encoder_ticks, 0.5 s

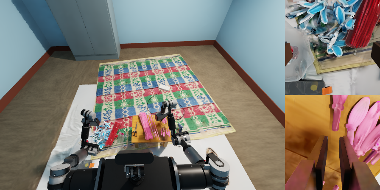R joints 148 -102 -93 -73 -4 131 -17, 527 -228 293, 0 0 -100, 44 -90 0, 11. L joints -121 -87 104 -110 -14 139 -20, 489 468 281, 1 0 -100, -4 -100 0, 74. Camera -81 -42 1432, 65 0 -76, -3 -100 -3
3736,893,986,1223,2000,3543,1854,11,672,1054,3236,794,1890,3625,1826,74

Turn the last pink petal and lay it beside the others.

3716,915,954,1224,2047,3520,1849,11,672,1054,3236,794,1890,3625,1826,74
